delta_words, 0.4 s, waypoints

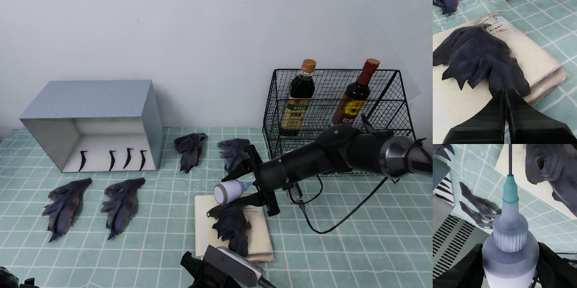R 38 424 270, -79 62 3, 34 47 -82, 43. L 33 508 164, 42 56 72, 86 0 -50, 0. Camera 561, 1 72 69, 100 -1 0

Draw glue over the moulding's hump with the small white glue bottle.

R right 41 down 8 near 1 tipaway 42 ccw 22 tipright 26 close 6 L left 97 up 40 away 48 tipnear 6 ccw 10 tipleft 1
